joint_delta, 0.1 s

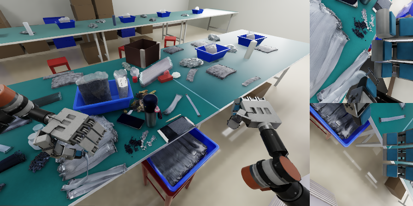R joints 115 -82 44 102 -56 -62 -120, 561 -384 162, 15 -5 -99, -73 67 -14, 41, tips -99 -62 138, -102 -116 138, -77 -133 135, -51 -149 132. L joints -138 -48 -51 91 33 81 81, 381 256 173, 7 -16 -99, 16 -97 17, 0, tips -99 74 130, -83 88 115, -48 87 88, -24 102 78. Torso joints 487. Base. Head 0 41. Camera 126 1 652, 75 0 -66, 0 -100 1

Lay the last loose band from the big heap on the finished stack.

R500500500500500500500502t500499500i500501500m500501500 L499483508494520493499500t500501499i500501501m500500500r500500499 B500500500
